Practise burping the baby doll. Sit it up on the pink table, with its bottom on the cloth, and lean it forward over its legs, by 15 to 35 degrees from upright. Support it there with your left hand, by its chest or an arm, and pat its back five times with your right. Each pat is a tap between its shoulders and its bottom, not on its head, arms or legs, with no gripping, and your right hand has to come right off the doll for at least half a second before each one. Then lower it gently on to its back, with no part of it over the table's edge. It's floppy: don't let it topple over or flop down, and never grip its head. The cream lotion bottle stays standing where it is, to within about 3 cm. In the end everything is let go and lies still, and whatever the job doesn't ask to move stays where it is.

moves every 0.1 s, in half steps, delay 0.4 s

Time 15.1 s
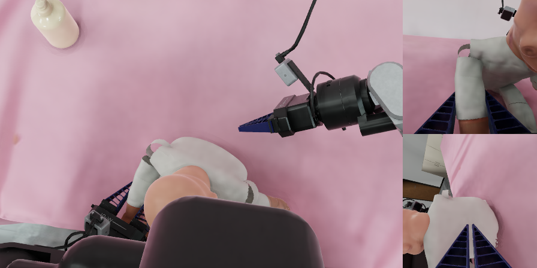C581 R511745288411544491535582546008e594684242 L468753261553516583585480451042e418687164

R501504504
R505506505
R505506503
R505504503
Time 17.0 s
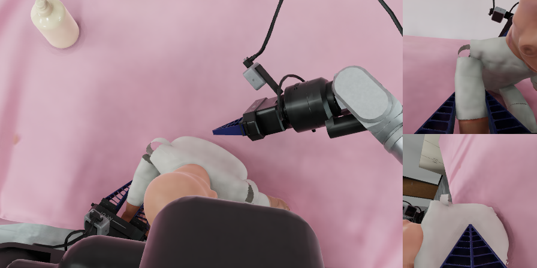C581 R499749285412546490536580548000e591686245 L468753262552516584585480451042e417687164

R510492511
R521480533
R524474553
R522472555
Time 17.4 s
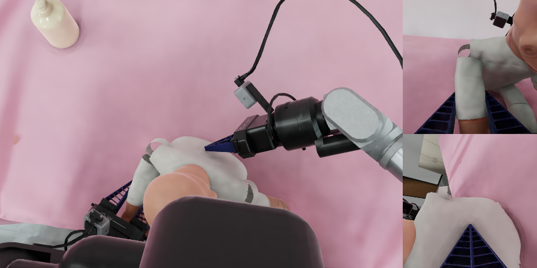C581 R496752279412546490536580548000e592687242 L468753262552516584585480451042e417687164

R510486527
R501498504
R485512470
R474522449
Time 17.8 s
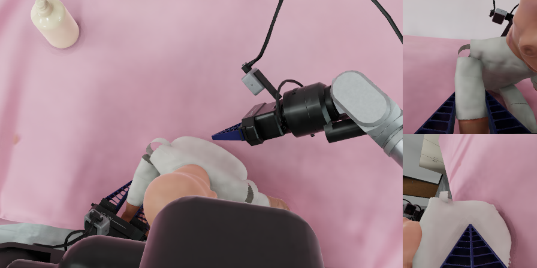C581 R500748285412546489536581547000e591686245 L468753262553516584585480451042e417687164

R473524443
R477520453
R488512473
R496504488
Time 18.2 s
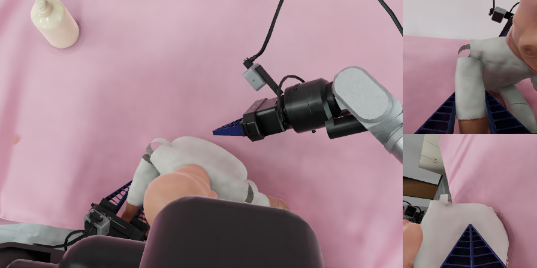C581 R499749285412546490536580548000e591685245 L468753262553516584585480451042e417687164

R509492509
R521482531
R524474551
R522472555
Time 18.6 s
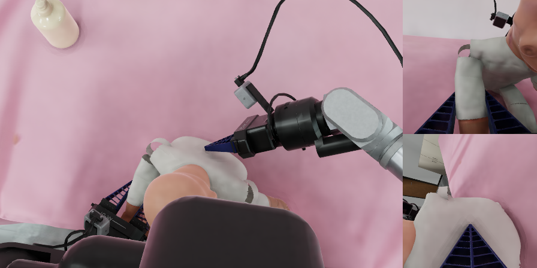C581 R496752279412546490536580548000e592687243 L468753262553516584585480451042e417687164

R510486527
R501498504
R483512470
R474522449
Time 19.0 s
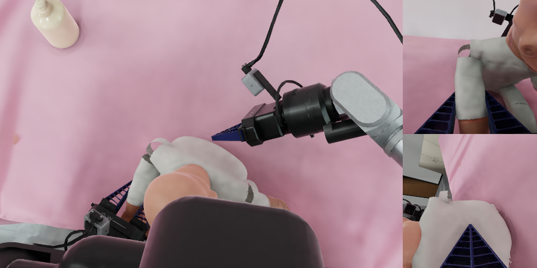C581 R500748285412546489536581547000e591685245 L468753262553516584585480451042e417687164

R473524443
R479520453
R488510472
R496504484
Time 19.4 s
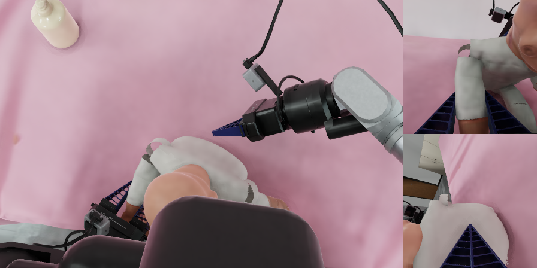C581 R499749284412546490536580548000e591685245 L468753262553516584585480451042e417687164

R507492507
R519482530
R525476549
R524472555
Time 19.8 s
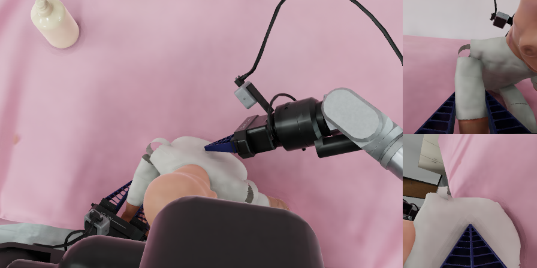C581 R496752279412546491536580548000e592686243 L468753262552516584585480451042e417687164

R510484527
R499496504
R483512470
R474524449
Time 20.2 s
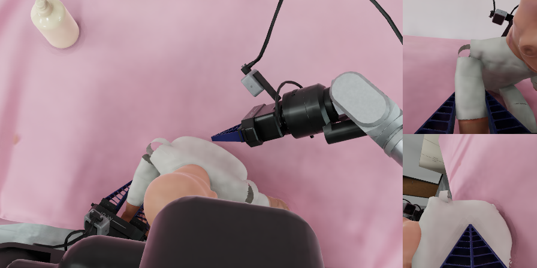C581 R500749285412546489536581547000e591685245 L468753262553516584585480451042e417687164

R475524443
R479520453
R488512473
R495504482
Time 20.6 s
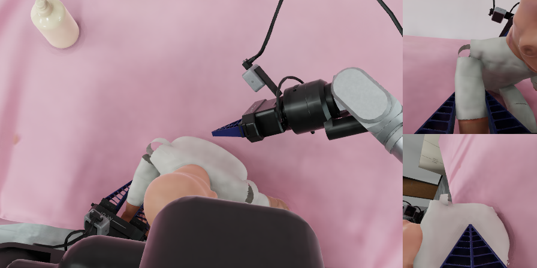C581 R499749284412546490536580548000e591684246 L468753262553516584585480451042e417687164

R507494505
R518482528
R523476547
R524472555
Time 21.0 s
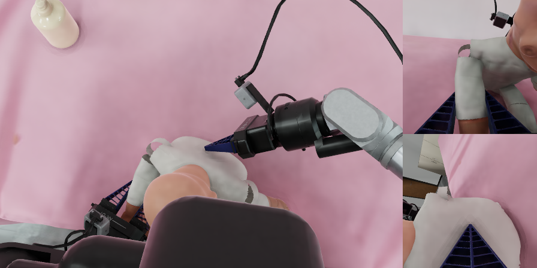C581 R496752279412546491536580548000e592686243 L468753262552516584585480451042e417687164

R512486528
R499496504
R481512470
R474524449
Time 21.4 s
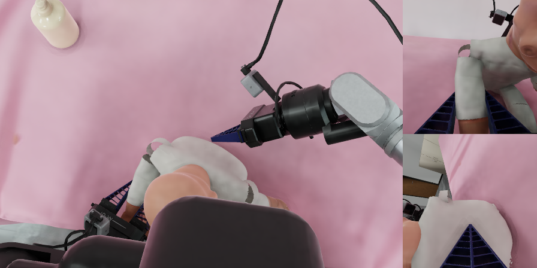C581 R500749284412546489536581547000e591684246 L468753262553516584585480451042e417687164

R475524443
R478520451
R488510472
R493506481
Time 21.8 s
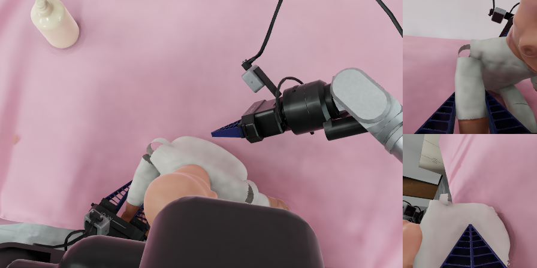C581 R499749284412546490536580548000e591684246 L468753262553516584585480451042e417687164

R507494503
R518482526
R525476545
R524474555
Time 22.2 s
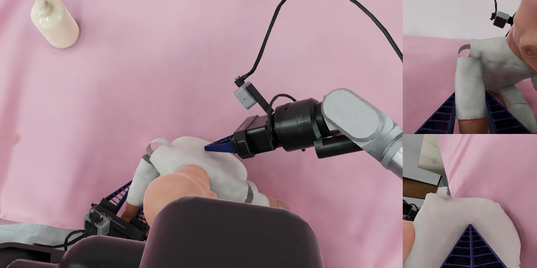C581 R496752279412546491537580548000e593685243 L468753262552516584585480451042e417687164

R513484532
R502492512
R498496498
R498498498
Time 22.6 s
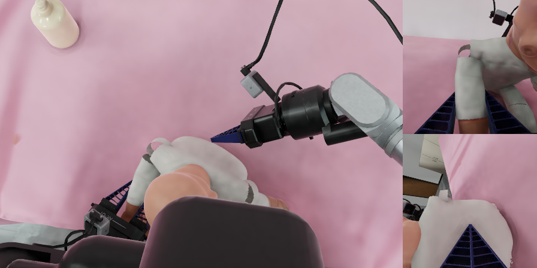C581 R500749284412546489536581547000e591684246 L468753262553516584585480451042e417687164

R498498498
R498496498
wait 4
R533498489514502500519
R565498478531502502519
R582502470536504499532
R578500464536504501521
R575500460536504501527
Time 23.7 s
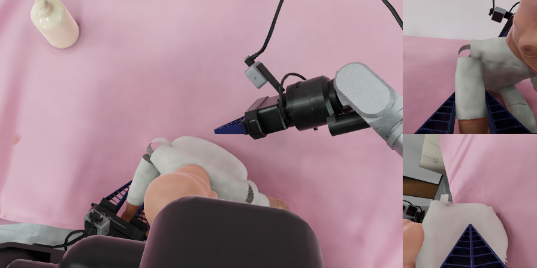C581 R502747286412546490535579549002e592682245 L468753262553516584585480451042e417687164

R573502459536506501518
R568504453536504501519
R565510448536504501511
R557512447536506501515
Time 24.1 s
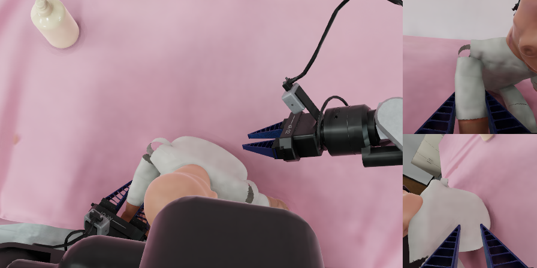C581 R518747281411546504536563569040e605678229 L468753262553516584585480451042e417687164

R550516444534506499510
R538518442534506499515
R530520443535506501511
R514522445535506501512
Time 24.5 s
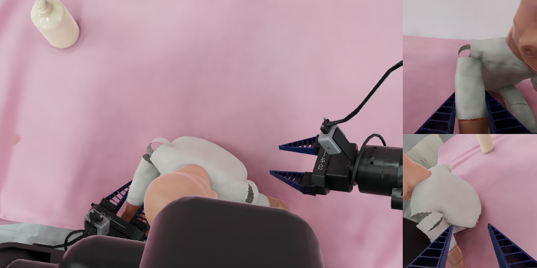C581 R532747271411542520537540583064e611674210 L468753262553516584585480451042e417687164

R502522447535506501507
R484522450535506501500
R475526453536506501500
R467524456535504501500
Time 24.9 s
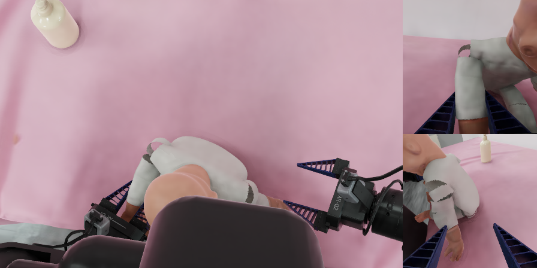C581 R539751260412534533540515590082e610675193 L468753262553516584585480451042e417687164

R466524463528504500500
R481514479514504500500
R497506492
hold
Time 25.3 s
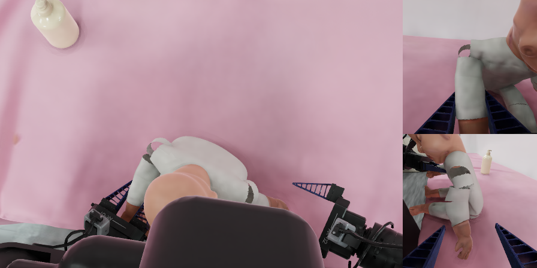C581 R535755250413523544542489590087e603682179 L468753262553516584585480451042e417687164

hold
hold
R481508511
R464512519
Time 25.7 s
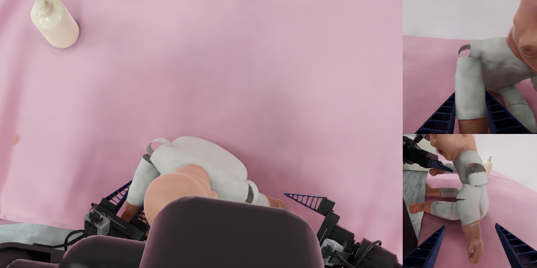C581 R531757246414518547544481588087e597687173 L468753262553516584585480451042e417687164

R464508517
R472508512500498502487
R475508512500498500487
R479508511500500500493
R481504509
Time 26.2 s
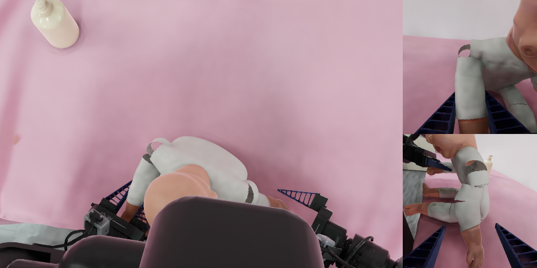C581 R527759249414518548544481588087e596689174 L468753262553516584585480451042e417687164

R485506506
R489506506500500498489
R488504504500500500489
R488502504500500500494
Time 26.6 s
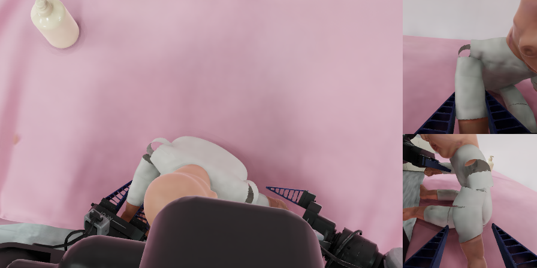C581 R523760251414518547544481588075e594692176 L468753262553516584585480451042e417687164

R488504504
R490504503
R494502501500498500460
R498502500500500500460
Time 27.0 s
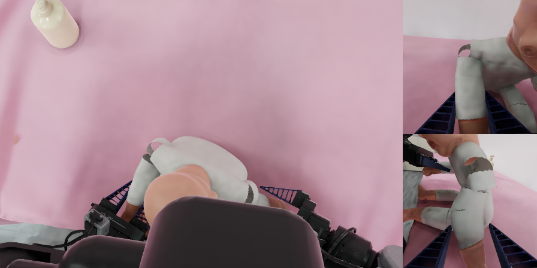C581 R521761253414518548544481587065e594693177 L468753262553516584585480451042e417687164

R498500500500500500460
R498500498500500500460
R500500500500500500460
R500500500500500500460
